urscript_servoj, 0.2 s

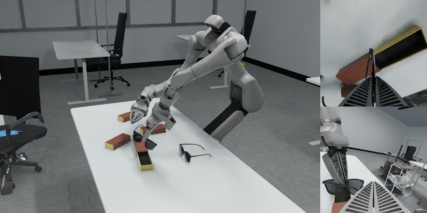R joints -43 -29 -33 -97 8 1 26, 562 98 175, 55 82 -18, 82 -49 29, 0. L joints -62 65 141 -108 93 -29 6, 529 211 112, 32 -37 -87, 69 72 -5, 5. Camera 983 1685 861, -32 -88 -34, -94 35 0
servoj([-0.7529, -0.5016, -0.5677, -1.6965, 0.1381, 0.0127, 0.4468]) # right
rq_move(255) # right
servoj([-1.0824, 1.1326, 2.4619, -1.8824, 1.6278, -0.5004, 0.1109]) # left
rq_move(245) # left

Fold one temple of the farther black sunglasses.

servoj([-0.7456, -0.4871, -0.5762, -1.6139, 0.1349, 0.0915, 0.4482]) # right
rq_move(255) # left
